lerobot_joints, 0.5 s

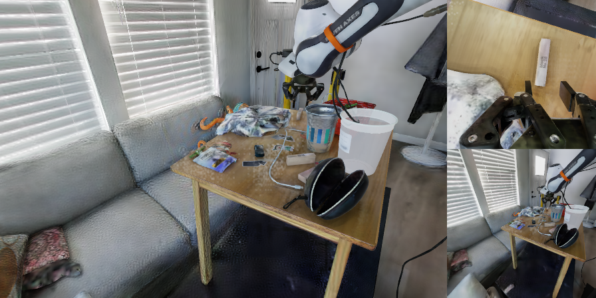R joints -133 -15 123 -116 -6 143 -127, 644 -134 64, 25 -32 -91, -82 -57 -3, 42. Camera 149 598 345, 71 -52 -47, -62 -79 -6
{"j1.pos": -132.9, "j2.pos": -15.3, "j3.pos": 122.6, "j4.pos": -116.2, "j5.pos": -6.3, "j6.pos": 142.6, "j7.pos": -126.7, "grip.pos": 48}

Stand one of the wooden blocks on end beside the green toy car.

{"j1.pos": -134.0, "j2.pos": -16.9, "j3.pos": 123.0, "j4.pos": -115.1, "j5.pos": -5.8, "j6.pos": 143.0, "j7.pos": -130.2, "grip.pos": 48}
